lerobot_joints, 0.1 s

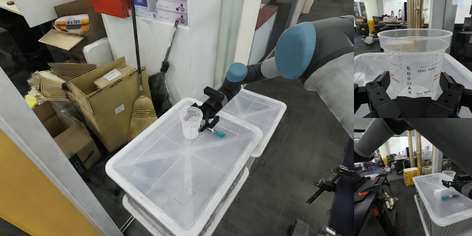R joints -218 -18 59 -60 -29 196, 703 -98 89, 17 97 -15, 99 -17 0, 76. Camera 385 408 713, 44 -56 -70, -81 -58 -5
{"j1.pos": -217.5, "j2.pos": -17.7, "j3.pos": 59.2, "j4.pos": -59.9, "j5.pos": -28.9, "j6.pos": 196.3, "grip.pos": 90}

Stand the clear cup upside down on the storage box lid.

{"j1.pos": -217.5, "j2.pos": -18.7, "j3.pos": 59.6, "j4.pos": -59.5, "j5.pos": -28.8, "j6.pos": 196.3, "grip.pos": 89}
